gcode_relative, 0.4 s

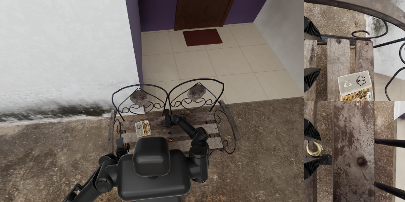R 414 -173 47, 13 1 -99, 2 -100 -1, 30. L 232 230 202, 53 3 -84, 1 -100 -3, 52. Camera -14 -9 1477, 45 -3 -89, -10 -100 -2

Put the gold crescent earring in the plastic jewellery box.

T1 G91 G1 X-24.5 Y98.1 Z15.7 A2.9 B-3.9 C2.4 S0.0
T2 G91 G1 X0.0 Y0.0 Z0.0 A0.0 B0.0 C0.0 S52.8
